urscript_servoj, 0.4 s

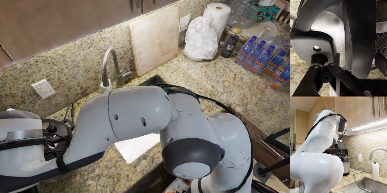R joints 22 25 28 -83 -37 112 79, 581 445 264, 38 -15 -91, 33 94 -2, 60. Camera 102 296 889, 44 -40 -80, -67 -74 0
servoj([0.3898, 0.4404, 0.4821, -1.4509, -0.6500, 1.9618, 1.3842])
rq_move(57)

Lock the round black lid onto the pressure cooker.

servoj([0.4207, 0.3603, 0.5003, -1.3976, -0.6149, 1.8500, 1.3755])
rq_move(56)
